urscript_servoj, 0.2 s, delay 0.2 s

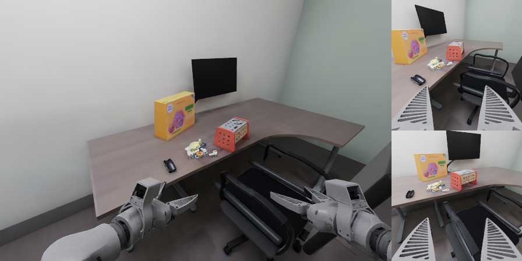R joints -92 -5 35 -163 18 -60 26, 424 -301 209, 88 15 -45, 17 -99 0, 119. L joints 88 15 0 -163 -6 56 -16, 434 81 208, 81 -43 -40, -47 -88 0, 119. Base. Head 0 27. Camera 41 24 650, 89 0 -46, 0 -100 0
servoj([-1.5985, -0.0845, 0.6161, -2.8528, 0.3180, -1.0497, 0.4549]) # right
rq_move(2) # right
servoj([1.5335, 0.2586, 0.0053, -2.8504, -0.1062, 0.9823, -0.2839]) # left
rq_move(3) # left
set_base([0.000, 0.000, 0.0000])
set_head([-0.0001, 0.4738])

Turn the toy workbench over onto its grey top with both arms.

rq_move(3) # right
set_base([0.019, 0.006, 0.0000])
